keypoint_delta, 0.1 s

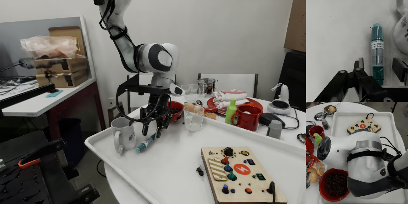R -33 362 550, -28 86 -43, -82 2 58, 48. Camera 399, -3 38 92, 100 7 0

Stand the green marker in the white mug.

R506516509501504502494501509
